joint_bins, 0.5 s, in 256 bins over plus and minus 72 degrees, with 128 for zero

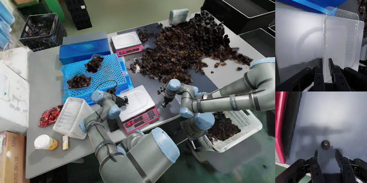R joints -37 -71 -152 -47 90 29, 253 -185 51, 0 0 -100, 41 -91 0, 41. L joints -72 -74 -140 -64 59 13, 345 132 132, 5 -53 -85, 9 -84 53, 16. Camera -90 207 1055, 47 -19 -86, -37 -93 0

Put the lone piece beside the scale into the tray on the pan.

127 117 126 141 128 129 121 136 137 136 107 129 137 46
